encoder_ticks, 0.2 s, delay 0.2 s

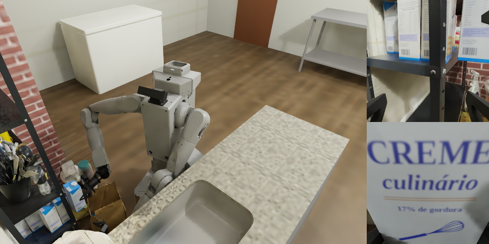R joints -22 -69 69 111 -56 27 -59, 530 -365 98, 97 -23 -11, -23 -97 1, 70. L joints 41 -12 -19 -8 19 -46 72, 638 -197 -8, 14 -97 21, -99 -15 -1, 89. Torso joints -599. Base. Camera 1119 634 1402, -72 -33 -61, -42 91 0
1798,1259,2833,3316,1406,2355,1375,70,2510,1909,1837,1962,2262,1527,2870,89,-599,0,0,2048

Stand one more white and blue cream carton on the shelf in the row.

1798,1260,2829,3316,1424,2370,1374,40,2510,1909,1837,1962,2262,1527,2870,89,-599,0,0,2048
